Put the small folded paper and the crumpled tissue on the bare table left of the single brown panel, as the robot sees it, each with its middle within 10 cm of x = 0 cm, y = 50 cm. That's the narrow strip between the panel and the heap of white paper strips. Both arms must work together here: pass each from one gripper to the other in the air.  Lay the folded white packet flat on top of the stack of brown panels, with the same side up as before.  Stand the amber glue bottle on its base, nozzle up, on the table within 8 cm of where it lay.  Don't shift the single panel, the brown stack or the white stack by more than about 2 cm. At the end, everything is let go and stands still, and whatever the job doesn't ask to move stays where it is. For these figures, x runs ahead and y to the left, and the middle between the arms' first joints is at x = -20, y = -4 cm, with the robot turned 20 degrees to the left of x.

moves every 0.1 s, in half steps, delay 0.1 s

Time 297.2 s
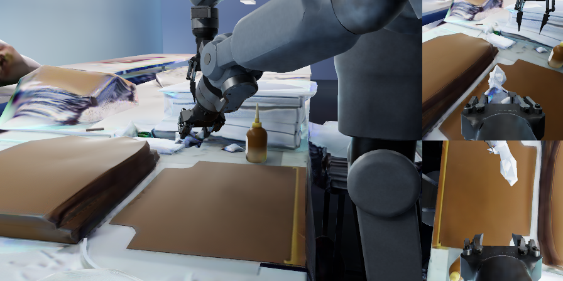C515 R496552530501600492401502516063e563440581 L484564472470563572593503536040e552488344

R514518534506512497500e505474483 L500514464504482501490
R516526546508518497500e504470479 L488516445505474503490
R511520541508512497500 L497518458502482500490
R512520536506512497500 L495514462504482501490
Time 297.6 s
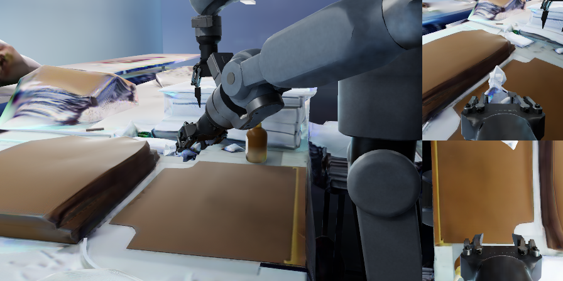C515 R499557539503600496404504528063e565437580 L483568461458560567586503551039e565491340

R514526544508518497500e500486488 L488518445505474503490
R514522534505514495500e498478478 L497520460502482500490
R513518538508512497500 L496514464502482502490
R513522549508518499500 L488518445505474503490e553516499
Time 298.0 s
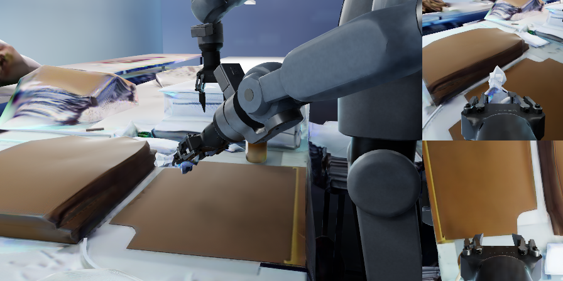C515 R501561545505600499407505537063e564435578 L480570453447558562578504563039e572492339

R511518537504514497500e497486482 L497520460504482499490e540514499
R514522534503512495500e491482473 L493514461504480501490
R511524551510516498500 L484516442503472506490
R509518539508514499500 L495518458502482502490
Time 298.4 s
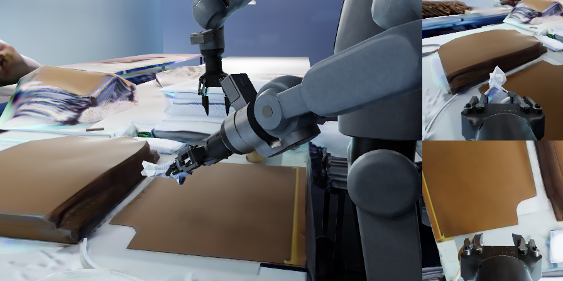C515 R504566555507600504413504548063e564433576 L477574440434554552564504577039e581494339

R514520534506514497500e488492480 L495518462502484500490
R514526546507518495500e483490475 L486522444505474503490
R511518541508512497500 L492522455502480502490
R509518537506512499500 L492524457502484500490
